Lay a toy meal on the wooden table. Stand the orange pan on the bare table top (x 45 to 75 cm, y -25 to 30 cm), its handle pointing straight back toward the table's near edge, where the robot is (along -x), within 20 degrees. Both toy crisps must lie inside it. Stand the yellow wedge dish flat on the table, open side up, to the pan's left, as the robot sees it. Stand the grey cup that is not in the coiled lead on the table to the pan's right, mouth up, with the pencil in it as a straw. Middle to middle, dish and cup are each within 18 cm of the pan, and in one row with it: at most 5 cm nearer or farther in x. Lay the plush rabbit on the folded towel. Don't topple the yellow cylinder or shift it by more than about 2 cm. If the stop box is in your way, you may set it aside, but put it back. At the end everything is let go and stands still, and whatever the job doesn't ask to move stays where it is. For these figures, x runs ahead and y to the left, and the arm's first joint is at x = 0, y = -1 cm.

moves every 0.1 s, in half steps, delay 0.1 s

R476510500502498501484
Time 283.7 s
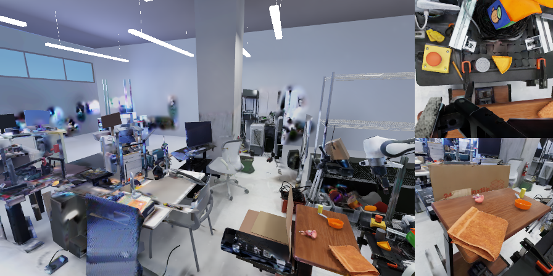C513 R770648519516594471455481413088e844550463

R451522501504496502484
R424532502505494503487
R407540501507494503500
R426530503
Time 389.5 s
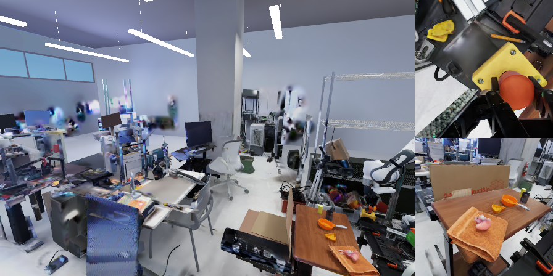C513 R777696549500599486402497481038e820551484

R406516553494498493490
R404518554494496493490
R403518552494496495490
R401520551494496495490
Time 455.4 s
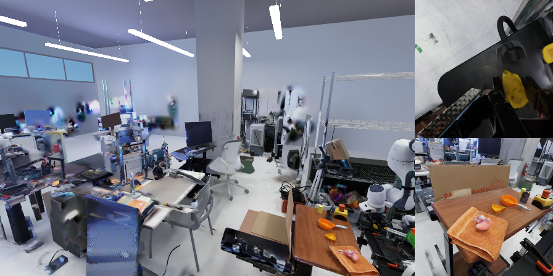C513 R795727548530593519556499417028e795563501

R503500493500502500477
R505500494501502498481
R505500494501502498481
R505500494501502498481
R505500494
R505500494
R505500494
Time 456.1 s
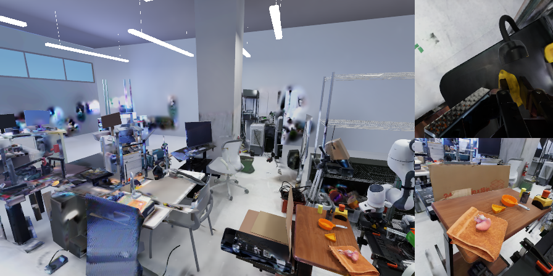C513 R794727548530593519556499417019e795563501

R505500494
R505500494
R505500494
R505500494
R488484483
R471468473
R449452463
R436434463501502498490
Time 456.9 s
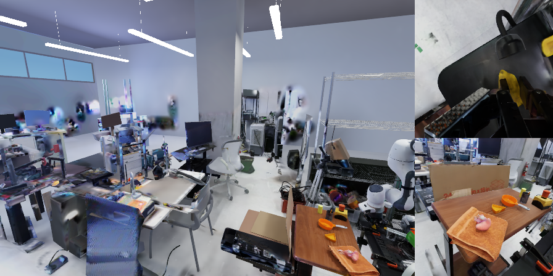C513 R792726546531593518554499416019e795562500

R428424470503508499490
R425422476503514499490
R423428481502522501490
R418434486502530501490
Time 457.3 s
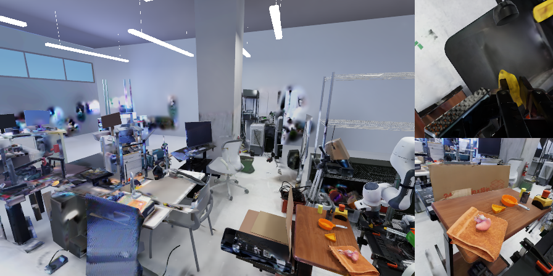C513 R781719540532594516548499413019e798558493

R413442497503536499490
R409450501503542499490
R407458505505546498490
R408464508505548498490
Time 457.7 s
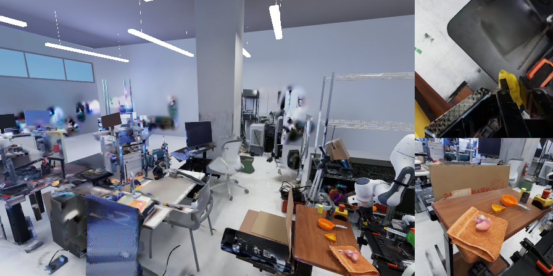C513 R768713538533594510530499405019e799556489

R410472509505550498490
R411480511504552497490
R413486512504552495490
R410488513503552495490
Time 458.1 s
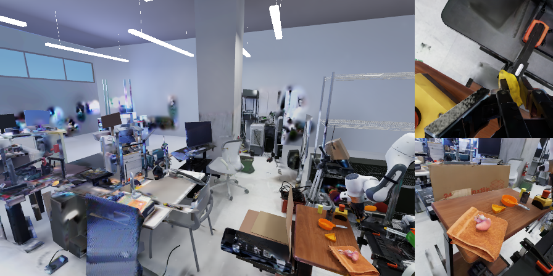C513 R756708537533594503505501400019e796558489

R408490512503552495490
R408488512504552495490
R409488510504552495490
R407486509503552495490
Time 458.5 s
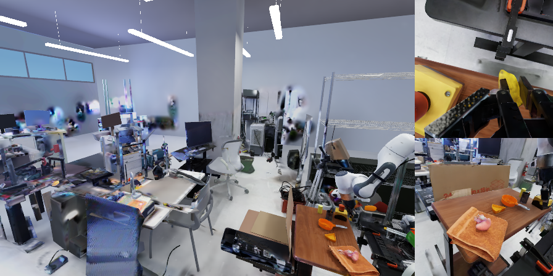C513 R744707538533594495478503402019e789561490

R408486508503552495490
R407486509503552495490
R407486509503552495490
R405486509503552495490
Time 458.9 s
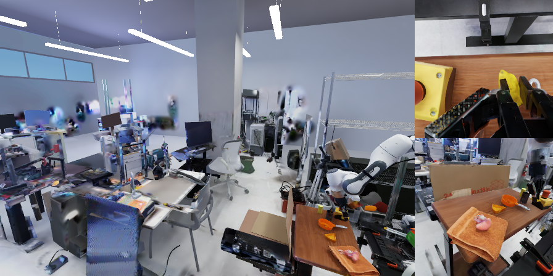C513 R732705538531594487453504412019e784565492

R405486509503552495490
R408486508503550495490
R430488507503536495490
R438490506501532494490
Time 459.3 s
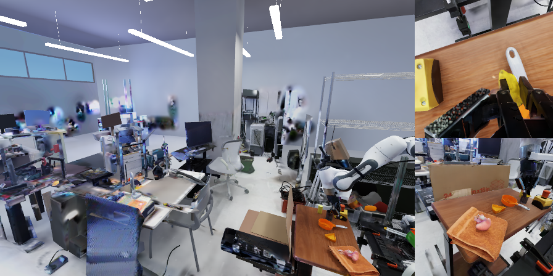C513 R720703538527594481432505427019e779569494

R444490507501530494490
R445488505501530494490
R453488507500524496490
R458490505500520496490
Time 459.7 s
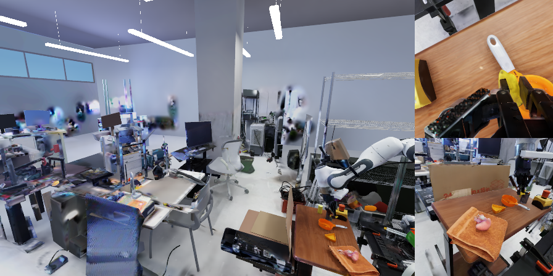C513 R713703539525594477421506438019e776572495

R465490504500518496490
R468490503500516496490
R470490503502514496490
R470490503502514496490
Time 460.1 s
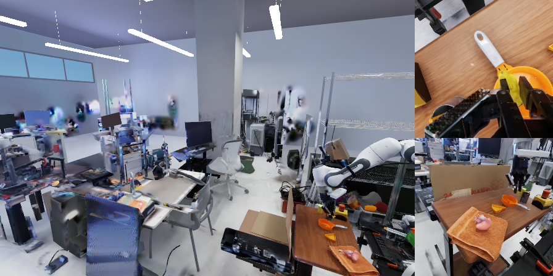C513 R709702539523594475416506446019e774574496

R471490502500514496490
R475490502500510496490
R481490502500506496490
R488492503
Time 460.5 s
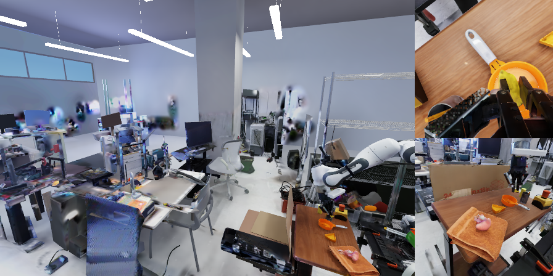C513 R706702539522594474413507451019e773575496

R490492502
R491492500
R491492500
R492492503
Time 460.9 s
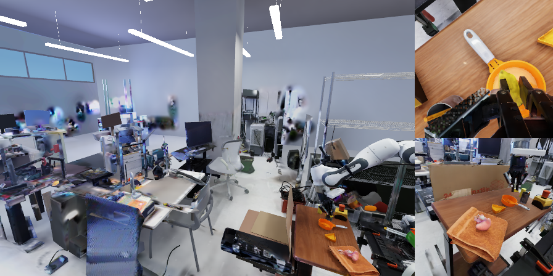C513 R705702539522594474413507451019e773576496

R496496505
hold
hold
hold
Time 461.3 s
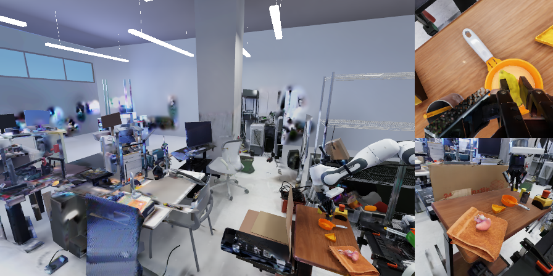C513 R704701539523594474413508452019e772577496

hold
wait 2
R499524497496502500490
R499542497491504500490
R501548498491504500490
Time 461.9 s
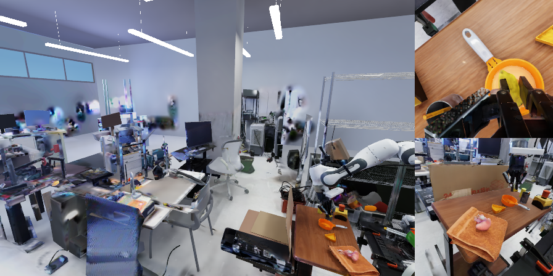C513 R704702539523593473412508452019e771578496

R500552504493502501490
R499548506
R494540508
R492534507
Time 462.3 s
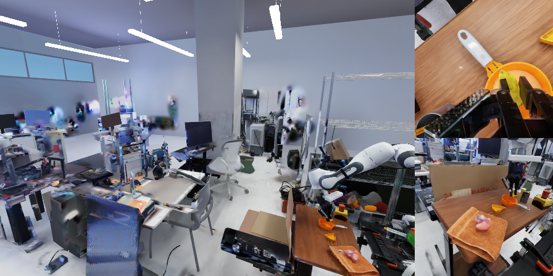C513 R706709538525592469412509454019e769581498

R489528508499498506490
R489526508499498506490
R489526508499498506490
R489526508501498507490
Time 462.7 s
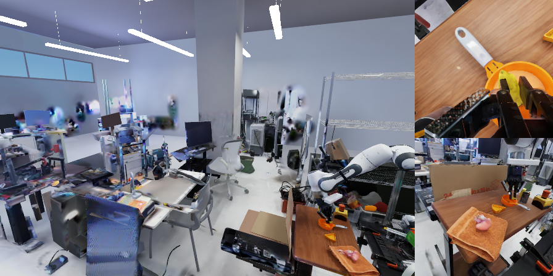C513 R706712538526592469411509454019e767584499

R489528508501498507490
R490524507501496507490
R490518507498496508490
R490512507498498508490
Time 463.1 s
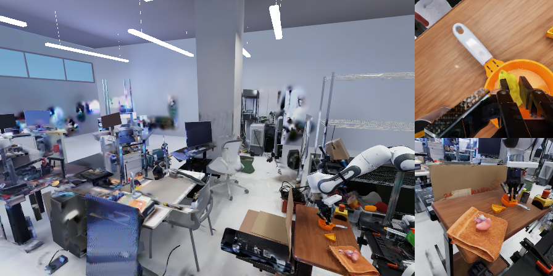C513 R706715538526592469412509454019e766585499

R490508507498498508490
R490506507501498507490
R490506507501498507490
R494506504499498506490
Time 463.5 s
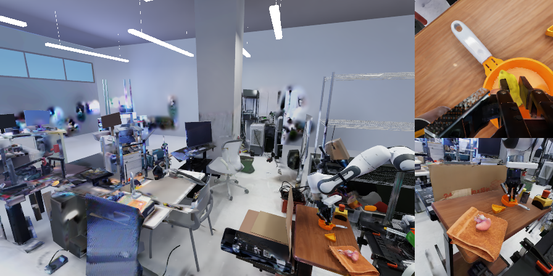C513 R705716539525592469412508454019e766585500

R498504504
hold
hold
hold
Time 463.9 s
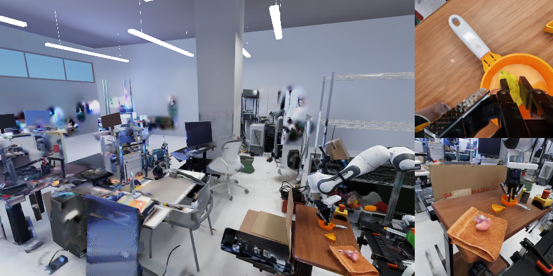C513 R704716540523592469412506453019e767586501

R502500496
hold
hold
hold
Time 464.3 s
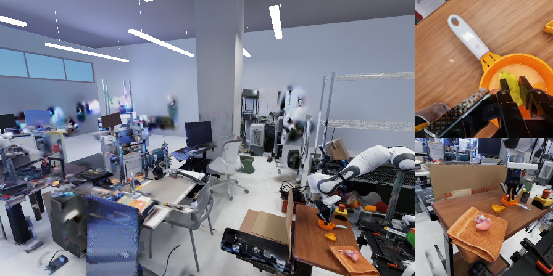C513 R704716539522592468412506453019e767586501

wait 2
R503498499501500498514
R503498499503500499511
R502498501503500499511
hold
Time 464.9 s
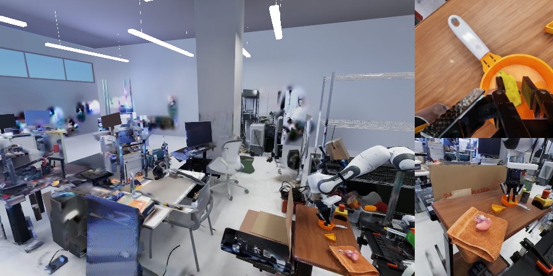C513 R704717539522592469412506453028e767586501

hold
R502496501
R502496501
R504496502
R504496502
R502496501
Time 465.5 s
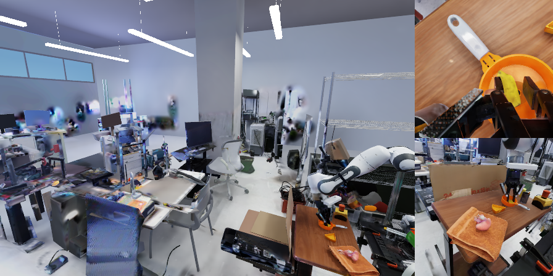C513 R704717539523592469412506453029e767586500

hold
hold
hold
hold
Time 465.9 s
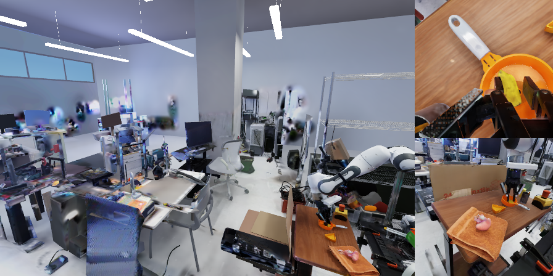C513 R704716539523592470412507453029e767585500

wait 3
R500478500
R500456500
R518442500498496499500
R538436500495492497500
R569450499493488497500
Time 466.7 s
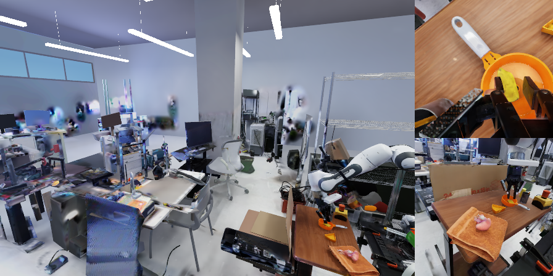C513 R704712540522593471412506453029e768583499

R591466499491482496500
R575482495490484498500
R580490495490482498500
R585494498489480499500
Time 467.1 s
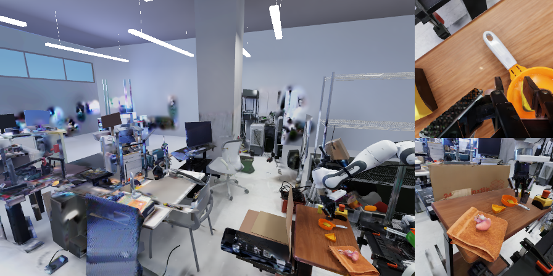C513 R714707541526592471415508448029e773577498

R566494500491484500500
R572494503491484500500
R576496507493482501500
R559496506493484501500
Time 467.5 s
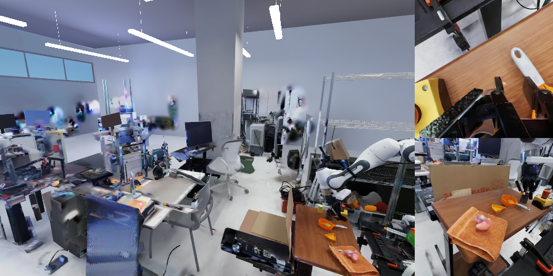C513 R726707541531590470419508441029e776574498

R565498506493484501500
R574498508492482503500
R557498507494484504500
R565498508494484504500
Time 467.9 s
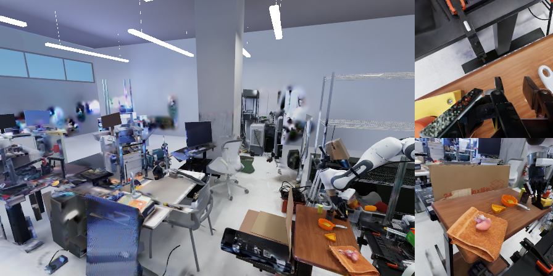C513 R736707541534589470424508435029e779571498

R573496510495480502500
R556496508495484502500
R565496508495484502500
R571496509495482502500
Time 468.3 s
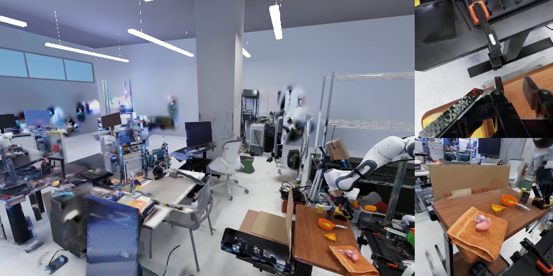C513 R746708542538588471429507430029e782568498

R555498510496484505500
R564496510494484504500
R572496512495482502500
R557496511495484502500
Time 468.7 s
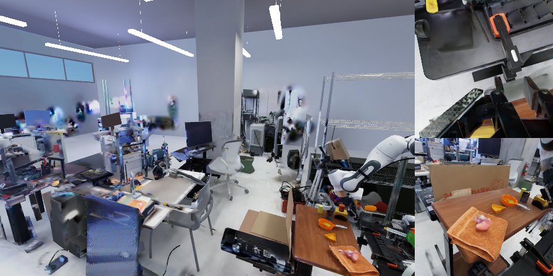C513 R757708543541587472435507425029e785566497

R563496512495484502500
R569496513495482502500
R554496512496486503500
R562496514495484502500
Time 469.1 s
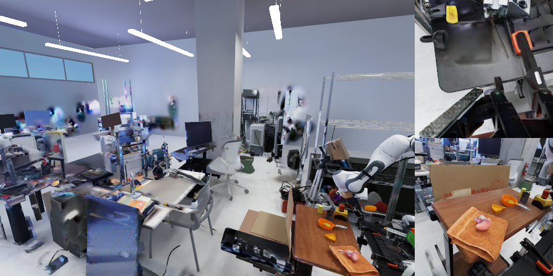C513 R767708543545586474441507420029e788564497

R570496515495482502500
R553496514496484503500
R562496514496484503500
R570496515495482502500
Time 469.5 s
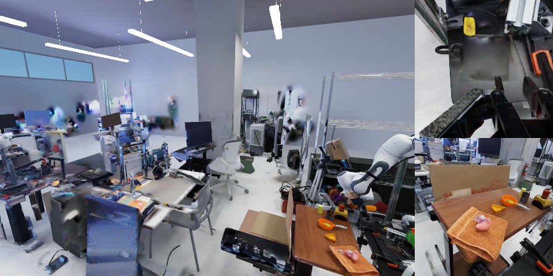C513 R777709544548584476447506415029e791563497

R555494515496486503500
R562496514495486502500
R570498515495482502500
R555498515496486503500
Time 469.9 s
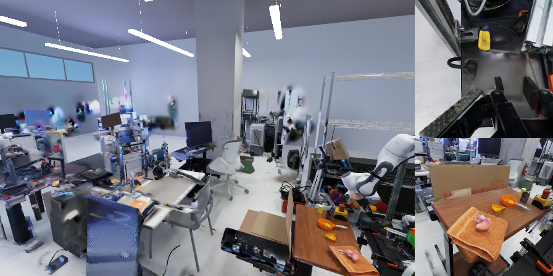C513 R787709545551583478453505412029e794561497

R561502515496486503500
R561502515496486503500
R554502517496486503500
R543512511496490503500
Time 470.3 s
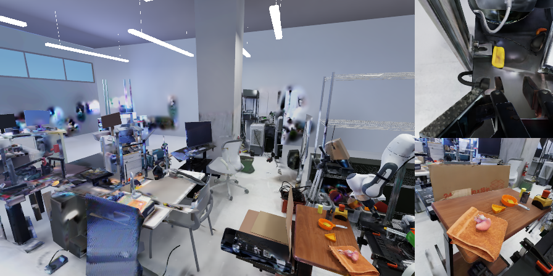C513 R797710545554582481460505409029e797560497

R533520509498494504500
R525524507
R522524510
R518524513
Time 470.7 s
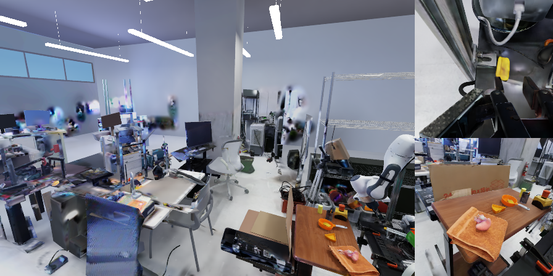C513 R802713544554582481462504408029e798560498

R517524517
R516524518
R515524520
R513524519
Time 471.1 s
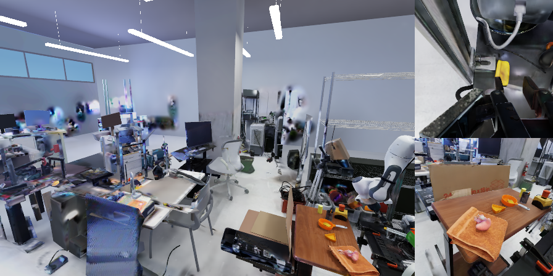C513 R804715542553583482462504408029e797561498

R513522519
R509518522
R507514523
R504510524
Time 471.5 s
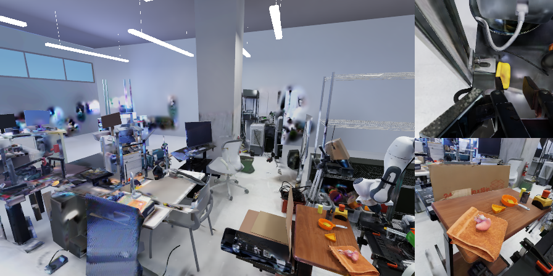C513 R806718542553583481462504407029e796561499

R504508524
R504506524
R502506523
R500504518
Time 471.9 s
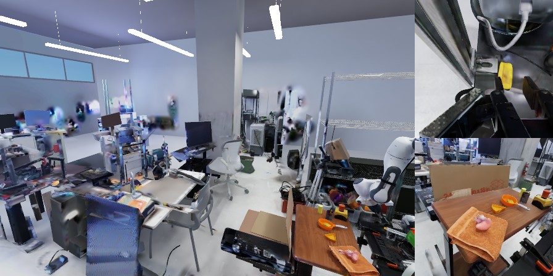C513 R806718543553583482462503408029e796562500

R499504513
R496502505
R496500500
R497500496
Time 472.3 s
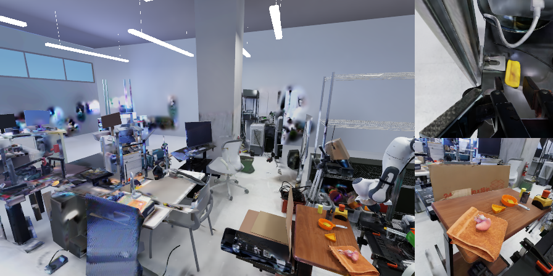C513 R807719545553583482463504407029e795563501

R497498496
R500498496
R500498496
R502498496
R502498496
R502498496
R502498496
R500498496
R499498497
R499498497
R499498497
R501498498
R501498498
R501498498
R502504496500500500495
R504510495500500500495
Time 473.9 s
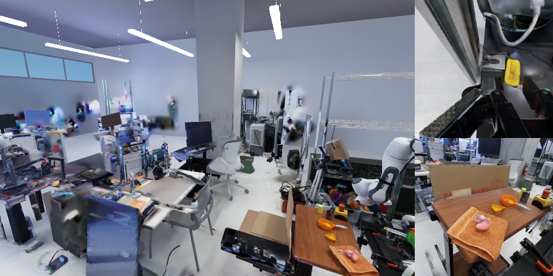C513 R806719545553583482463503407029e795563502

R509516495
R511522494
R511524496
R509526500
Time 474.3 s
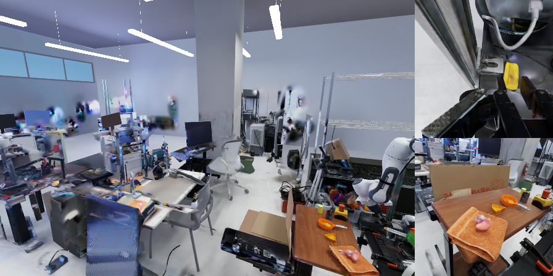C513 R808720544554582481463503407024e795563502

R505528503
R505526503
R505526504
R503524504
